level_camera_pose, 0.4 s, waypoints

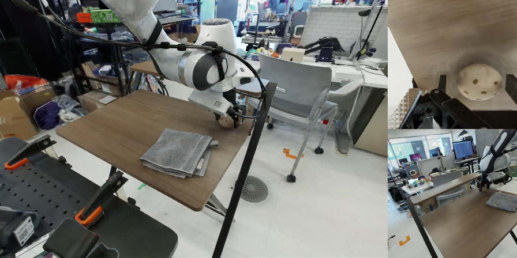R 114 374 580, 18 96 21, -74 -1 67, 75. Camera 393, -1 57 82, 100 2 0
R528594395518596521426499567075

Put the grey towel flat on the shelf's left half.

R520578388518596522424499565075
